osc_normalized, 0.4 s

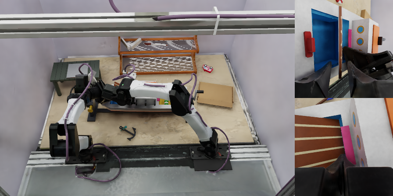R 264 86 143, 79 -18 -58, -21 -98 1, 0. L 252 171 179, 61 -65 -46, -3 -59 81, 30. Camera -638 29 1172, 66 -2 -75, -4 -100 0

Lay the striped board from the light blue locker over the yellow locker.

[-0.005, 0.005, 0.000, 0.000, 0.000, 0.000, 1.00, 0.003, -0.001, -0.004, 0.001, -0.003, 0.004, 1.00]
